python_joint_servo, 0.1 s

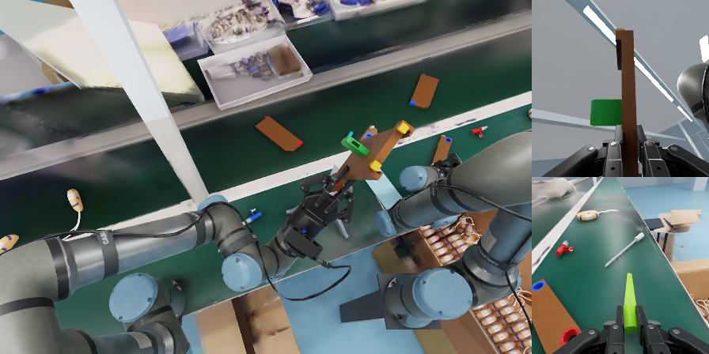R joints -73 -111 -150 -6 32 91, 407 -640 50, 26 -82 -51, -96 -27 -5, 17. L joints -147 -85 -132 -99 -95 208, 201 -124 472, 45 -56 70, -53 -79 -29, 18. Camera -80 39 1008, 46 1 -89, -1 -100 -2
right.servo_j([-1.276, -1.934, -2.625, -0.104, 0.556, 1.582])
right.gripper.move(0.017)
left.servo_j([-2.563, -1.483, -2.306, -1.735, -1.665, 3.630])
left.gripper.move(0.018)

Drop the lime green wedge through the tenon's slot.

right.gripper.move(0.000)
left.servo_j([-2.559, -1.538, -2.324, -1.733, -1.651, 3.538])
left.gripper.move(0.000)
